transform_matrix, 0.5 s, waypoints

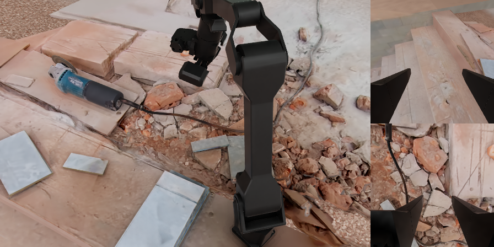R 371 -503 73, 20 1 -98, 42 -90 8, 48. L 357 311 283, 78 2 -62, 2 -100 -1, 86. Camera -123 -7 696, 48 -43 -77, -67 -74 0
right matrix: 0.884 0.423 0.197 0.371 0.430 -0.903 0.008 -0.503 0.182 0.078 -0.980 0.073; gripper: 0.048
left matrix: 0.625 0.021 0.780 0.357 0.006 -1.000 0.022 0.311 0.781 -0.010 -0.625 0.283; gripper: 0.086

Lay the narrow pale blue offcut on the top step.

right matrix: 0.505 0.863 -0.004 0.241 0.863 -0.505 -0.001 -0.421 -0.003 -0.003 -1.000 0.036
left matrix: 0.624 0.020 0.781 0.357 0.005 -1.000 0.022 0.311 0.782 -0.010 -0.624 0.283
